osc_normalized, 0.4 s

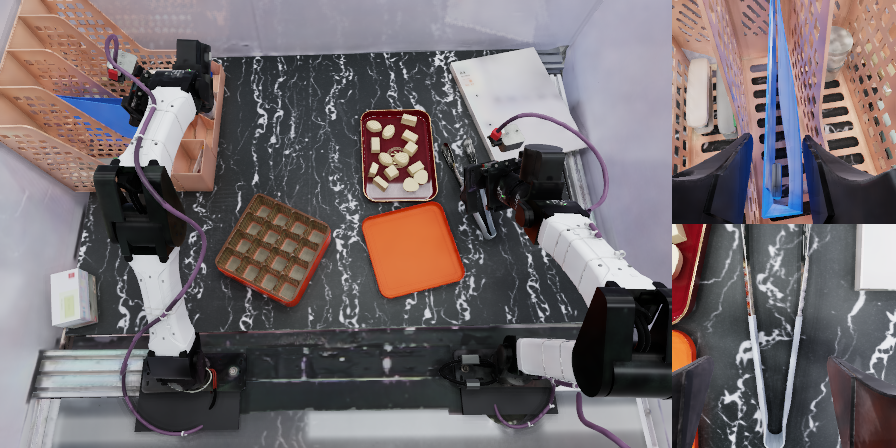R 359 -291 70, 67 18 -72, 26 -97 -1, 86. L 510 435 145, 16 95 -28, 99 -16 2, 39. Camera -10 23 894, 34 0 -94, -1 -100 -1

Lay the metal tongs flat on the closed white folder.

[0.000, 0.000, 0.000, 0.000, 0.000, 0.000, -0.87, -0.044, -0.232, 0.107, -0.008, -0.012, -0.061, 0.13]
